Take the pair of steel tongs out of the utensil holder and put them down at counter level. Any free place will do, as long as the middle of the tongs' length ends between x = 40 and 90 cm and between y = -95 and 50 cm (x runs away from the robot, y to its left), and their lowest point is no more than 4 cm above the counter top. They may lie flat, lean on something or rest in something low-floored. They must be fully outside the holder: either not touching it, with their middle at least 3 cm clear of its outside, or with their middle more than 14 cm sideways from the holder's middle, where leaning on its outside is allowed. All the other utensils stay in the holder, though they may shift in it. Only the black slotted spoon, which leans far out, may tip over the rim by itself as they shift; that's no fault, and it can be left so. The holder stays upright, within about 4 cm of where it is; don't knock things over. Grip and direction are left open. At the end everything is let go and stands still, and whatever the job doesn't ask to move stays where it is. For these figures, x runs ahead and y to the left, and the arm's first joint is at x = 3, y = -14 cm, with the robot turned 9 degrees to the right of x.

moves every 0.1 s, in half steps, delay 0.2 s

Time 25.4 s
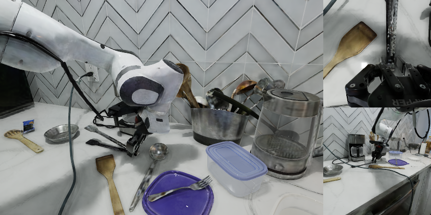C521 R475592390458589517539500592044e415492307

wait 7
R501478498
R501458498
R505420496
R506390494
R507382488
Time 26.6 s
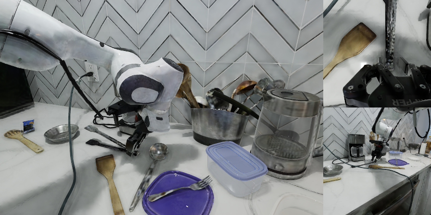C521 R475589391459589519539498592046e415491305

R508388484493500500500
R504428482490500501500
R501464482488502500500
R500492484487502502500
R502504485487500502500
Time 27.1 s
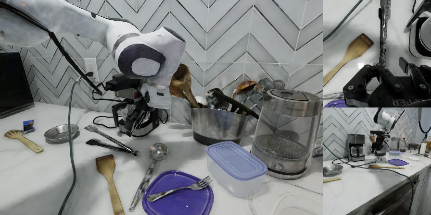C521 R476570392459588522539495592046e414487301

R501504487487500502500
R501504487488500500500
R505504491491500499500
R505504496494500499500
R505502499
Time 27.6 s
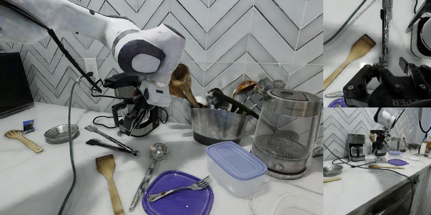C521 R476570390458589519539499592046e414487301

R504502500
hold
hold
hold
hold
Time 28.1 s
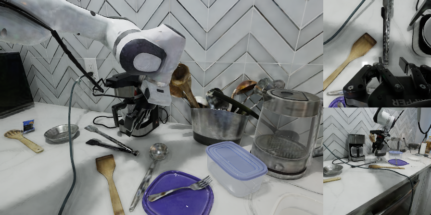C521 R476571390459589517539500592046e415488301

hold
hold
hold
hold
hold
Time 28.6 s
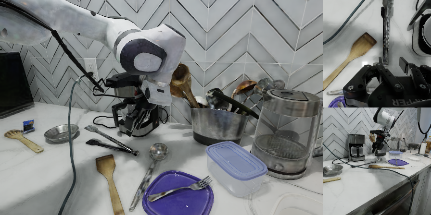C521 R477571390459589517539500592046e415488302

hold
hold
hold
hold
hold
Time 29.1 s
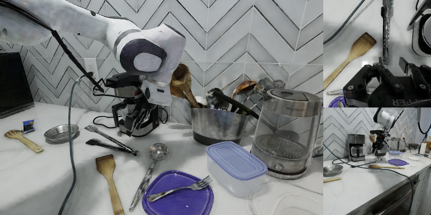C521 R477571390459589517539500592046e415488302

hold
hold
hold
hold
hold
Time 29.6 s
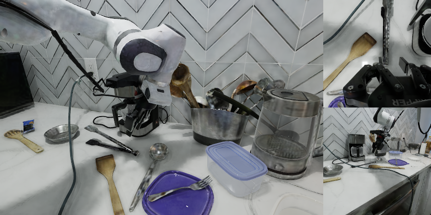C521 R477571390459589517539500592046e415488302

done
